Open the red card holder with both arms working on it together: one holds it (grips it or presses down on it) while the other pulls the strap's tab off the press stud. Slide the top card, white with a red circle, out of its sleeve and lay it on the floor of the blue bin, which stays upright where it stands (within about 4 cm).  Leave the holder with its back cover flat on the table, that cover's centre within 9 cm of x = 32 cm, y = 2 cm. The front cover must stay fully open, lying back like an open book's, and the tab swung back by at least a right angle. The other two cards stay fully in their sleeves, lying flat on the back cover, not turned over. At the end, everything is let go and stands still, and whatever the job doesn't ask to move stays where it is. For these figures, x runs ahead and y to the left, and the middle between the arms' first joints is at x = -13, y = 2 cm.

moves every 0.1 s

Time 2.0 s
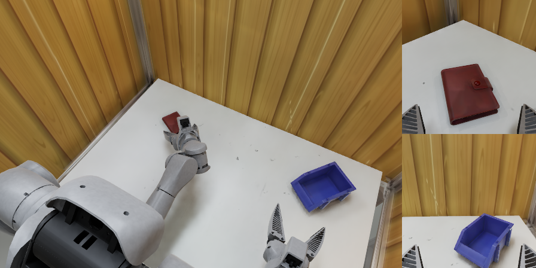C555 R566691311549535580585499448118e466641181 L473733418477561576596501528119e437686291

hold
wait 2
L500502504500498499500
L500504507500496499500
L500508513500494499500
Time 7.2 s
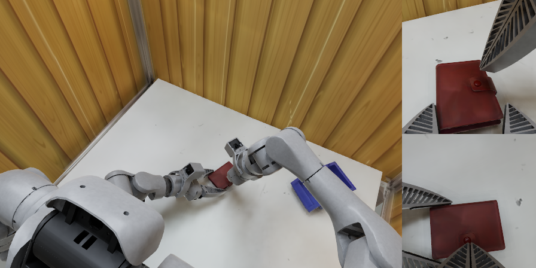C555 R523730361485594529585497553000e573650273 L512738359570562535545499411082e374677304

R489509518499497500500 L504514497501506500490
R488512515498497500500e497487520 L502509501502504500490
R489510515e499483520 L502504502
R495503522500498499500 L501503503
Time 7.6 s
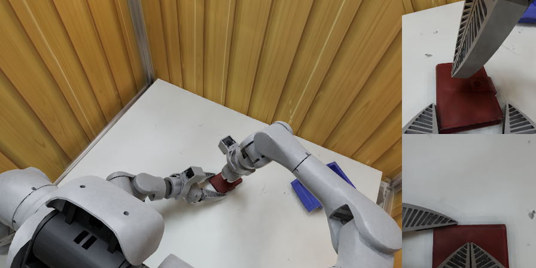C555 R518735365484595526583499556000e571647280 L513742358572562532540500408082e373675307

R495504517 L501502503
R494505512 L501503503
R496504507500499500500e502485509 L500503503
R497503504e505480508 L500503502
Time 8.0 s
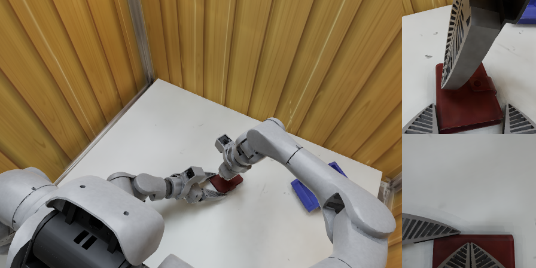C555 R516739367484596523582499558000e569645284 L514742359572561532540500408082e373675307

R500494509 L499502502
R500495507 L499502502
L499503502
L499503502
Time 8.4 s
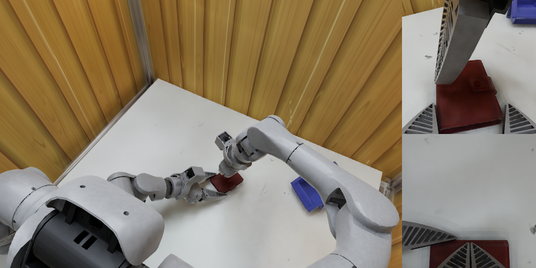C555 R516737370484596525582499558000e571641285 L514742359573561532540500408082e373675307

L498502501
L498502501
L498502501
L498502501
R500502498 L498502501
R501505496499501500500 L498502501
R502506495 L498502501
R503508493e507492497 L498502501
R503507492e509489495 L498502501
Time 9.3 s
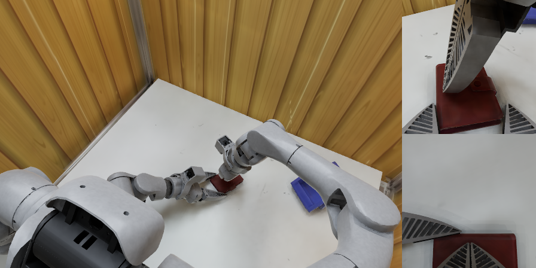C555 R516740367484596523582500557000e571641284 L514742359573561532540500408082e373675307

R506499500 L498502501
R506500498 L498502501
R505502496 L498502501
R505502495 L498502501
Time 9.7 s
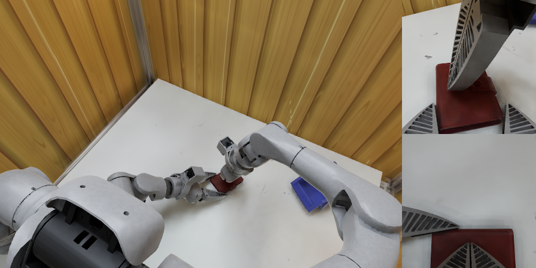C555 R518740366484596524582500557000e573639283 L514742359573561532540500408082e373675307

R506502495e507492495 L498502501
R506502495e507491495 L498502501
R507502494 L498502501
R507503493 L498502501
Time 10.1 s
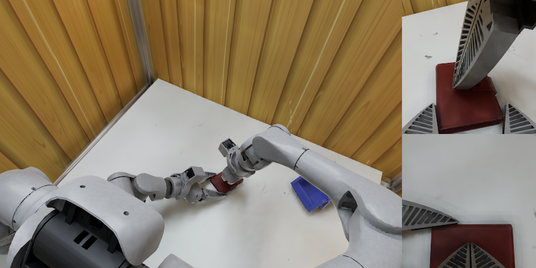C555 R519740365484595525582499557000e575637281 L514742359573561532540500408082e373675307

R506502493 L498502501
R506502493 L498502501
R507501493 L498502501
R506499494e505492496 L498502501
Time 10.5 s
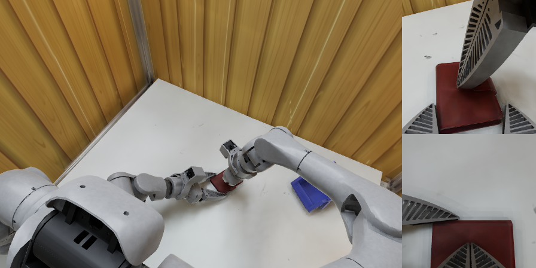C555 R520740363483595525582500557000e576636280 L514742359573561532540500408082e373675307

R506497494e505490497 L498503502
R507495494 L498503502
R506494494 L497502503
R507494494 L497502503
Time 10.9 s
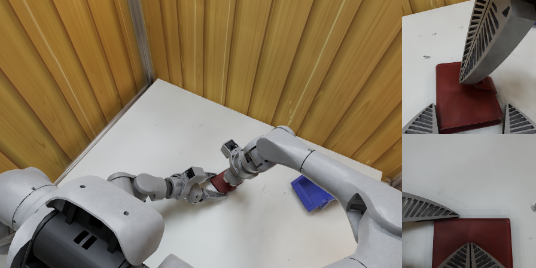C555 R521738362483595525582500557000e578633279 L514742358573561531540500408082e373675307

R507493493 L498502503
R507491492 L498503503
R507490492 L497503503
R508490493 L497502503
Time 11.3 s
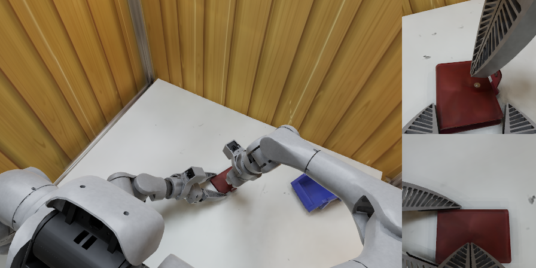C555 R522735359484596524582500557000e580631277 L514742358573561531540500408082e373675307

R509489493 L497502503
R511493489e510489486 L498502503
R512496486e510490483 L498502503
R511500487 L497502503
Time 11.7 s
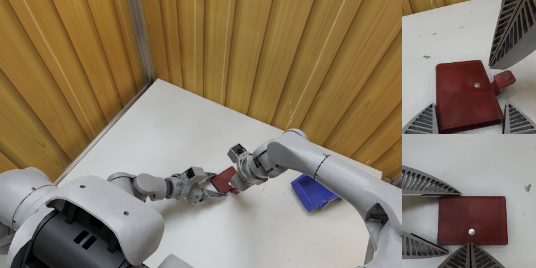C555 R526733354484596524582500557000e583628273 L514742358573561531540500408082e373675307

R512504488 L497502503
R508504492 L497502503
R503502497 L498502503
L498502503
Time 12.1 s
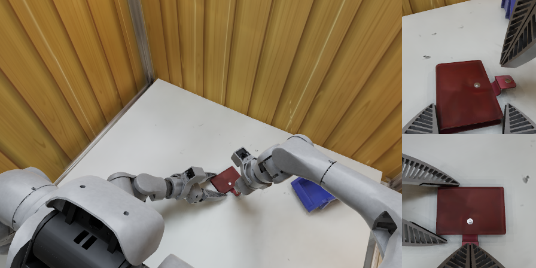C555 R528733351484596524582499557000e584628269 L514742358573561531540500408082e373675307

L497502503
L497503503
L498502503
L498502503
L497502503
L497502503
L497502503
R503504498503500502500 L497501503498499499490
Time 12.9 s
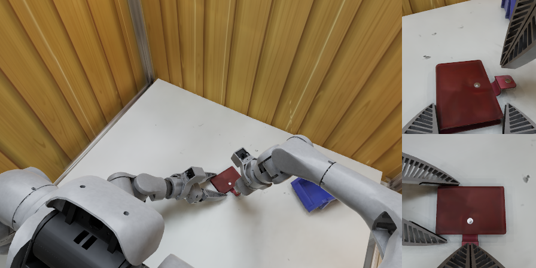C555 R529734352484595525582499557000e584629267 L514742359573561531540499408082e373675307

R504507496506501503500 L497499503495499497490
R503509495508501506500 L498497502490500494490
R501508500510501508500 L499494502487500491490
R500507503511501509500 L499494502486499490490
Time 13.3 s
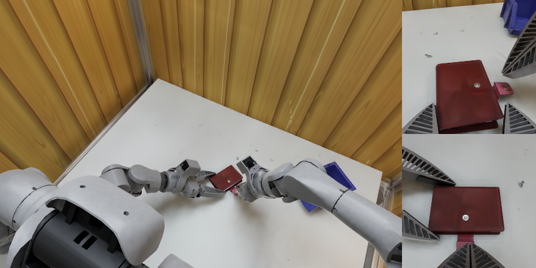C555 R529736353477590538582498557000e586631254 L513741359578558523539482410082e371674307

R499507504511501509500 L499495501485499489490
R497506506510501508500 L499496501485500489490
R496506508509500508500 L498497502485500490490
R496505509506500506500 L498499501489500493490
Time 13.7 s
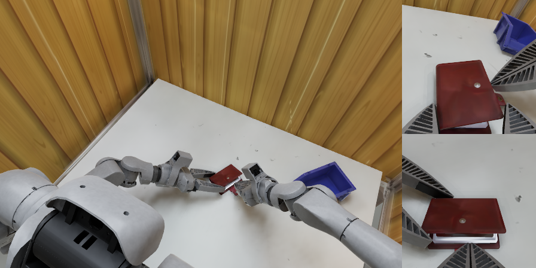C555 R528738357467580550582498557000e586634243 L513738360586549512535459416082e370673306

R497504509503501503500 L499500501492500495490
R496501509 L500500498496500498516
R497498509 L501500495498499500516
R497494509 L491497491502498503513
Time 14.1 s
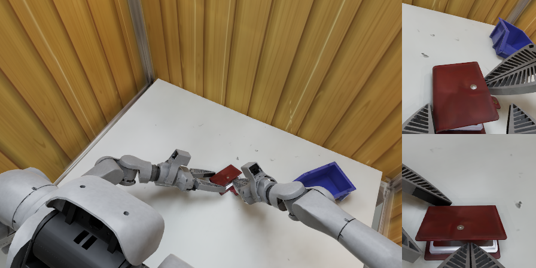C555 R527738359466579551583499556000e586636244 L513737359588547510534455418094e369673305

R497491509 L479496489506497507500
R496488511 L474495485507497508500
R494486513 L474495483507496508500
R492485515 L488498485509495509477
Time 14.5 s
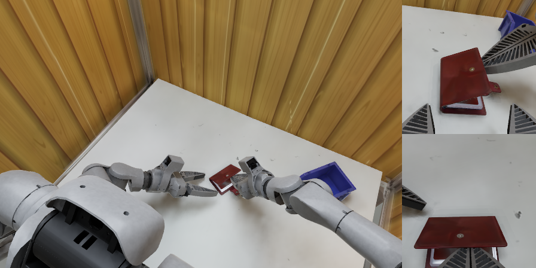C555 R524735363466579551583499556000e586636248 L504735355581555521543468416089e364669297

R490485518 L504500485511495511477
R488488522 L512498488512494511464
R486491525e494509525 L513496493512494511478
R484497526e492512527 L514496497511494509470
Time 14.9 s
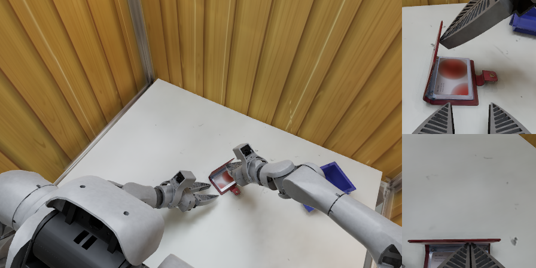C555 R520730373467578553583498556000e585637256 L507736349569563536553489416040e369674293

R480508520 L515496500510495508483
R482511518 L515498504506497504483
R485510518 L515498507503498501493
R492508504 L514502507501499501487
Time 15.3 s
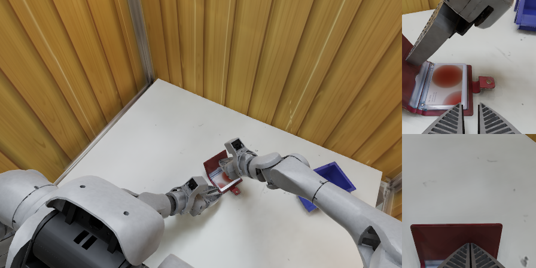C555 R514734379467579552583498556000e581641264 L513737349564564542557498418015e378680294

R497504493 L515503506501499501492
R502505485 L513502507502499500494
R505508481 L511501506
R505506485 L508499506501499500494
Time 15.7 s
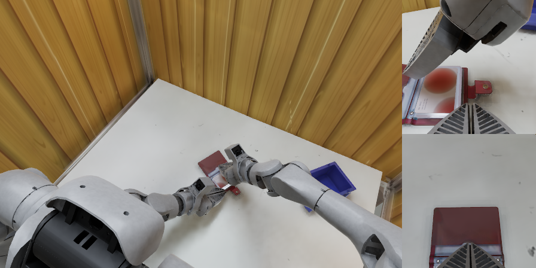C555 R515736374466579552583499556000e582641261 L517738350563564543557499418002e383683295

R503504490 L506498506
R501502495 L502499504
R501502497 L500499502
L500499502
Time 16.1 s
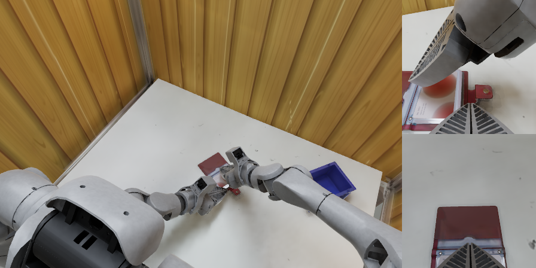C555 R515737372466579552583499556000e583641259 L518738351563564544558500418000e385684295

L500499502
L500499502
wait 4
R500503500 L500503502
R500507500500499500500 L501506503
R499509500 L502508504
R499508500 L502507504
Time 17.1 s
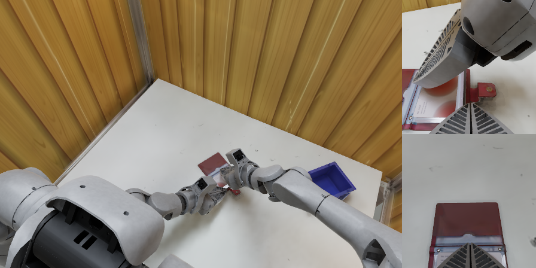C555 R516739372466579551582498556000e582642259 L518741352562565544558500418000e385684296

R499506500 L501505503
R499504500 L501502502
R499503500 L501501501
R499503500 L501501501
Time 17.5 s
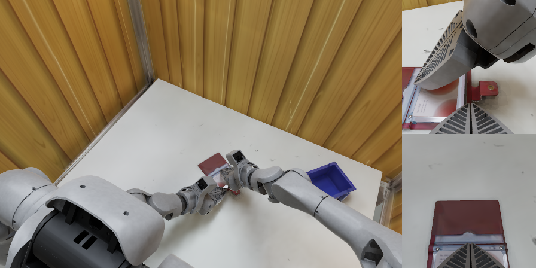C555 R516741372466579551582499556000e582643259 L518742352562565544558500418000e385684296

R499502500 L501501500
L501501500
hold
hold
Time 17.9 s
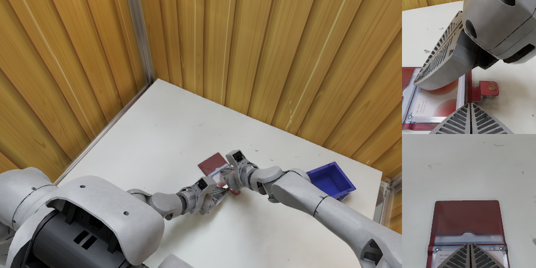C555 R515741372466579552582499557000e582643259 L519742353562564544558500418000e385684296

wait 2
R499501500
R498500501
R496500503
R496500505
R496500506
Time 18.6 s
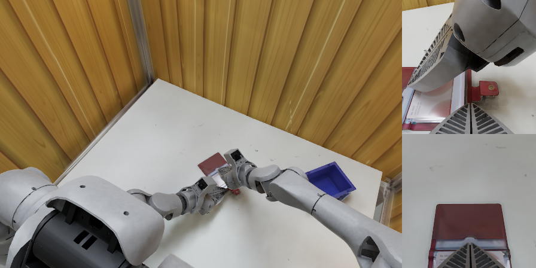C555 R514741374466579551582498557000e581643260 L519742353563564544558500418000e385684296

R497500506
R499497504
R501494501
R504494497
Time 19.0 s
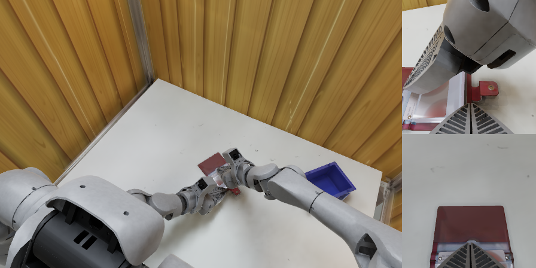C555 R513741373465579551582499557000e581643261 L519742352563564544558500418000e385684296

R508494494
R508497496
R507500498
R503500501
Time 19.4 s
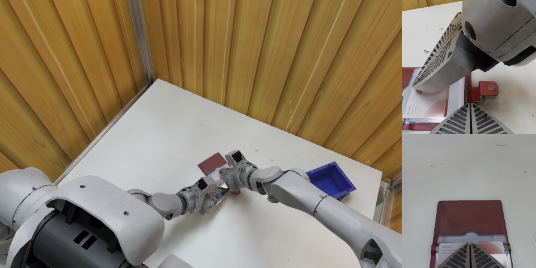C555 R515741372466579551582499557000e582643259 L519742352563564544558500418000e385684296

R502501502
R500501503
R499501504
R498500505
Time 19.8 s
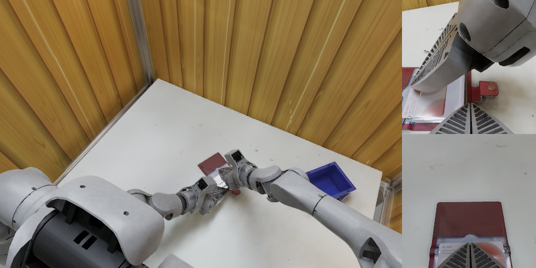C555 R514741373466579551582499557000e581643260 L519742353563564544558500418000e385684296

R498500506
R498499506
R498499506
R499496504500500500514
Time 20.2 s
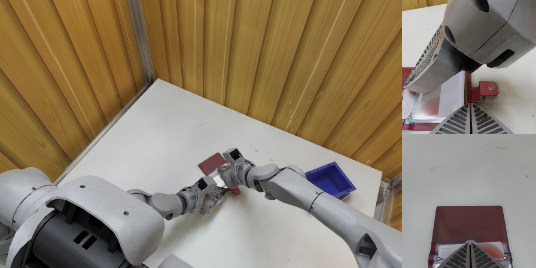C555 R513742374466579551582499557000e581644262 L519742353563564544558500418000e385684296

R500493502500500500510
R501492502500500500540
R501491504500500500532
R501490505500500500540
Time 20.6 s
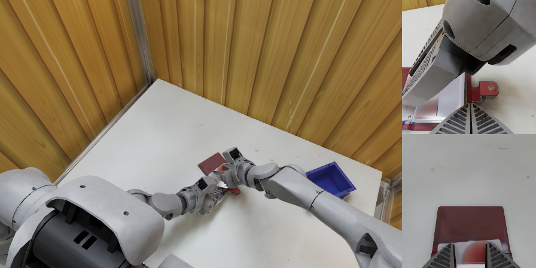C555 R513741374465579550582499558043e581643262 L519742353563564544558500418000e385684296

R500490505500501500535
R500490505501501500540e499502500
R500491506501500500540e499502500
R501497501500500500526
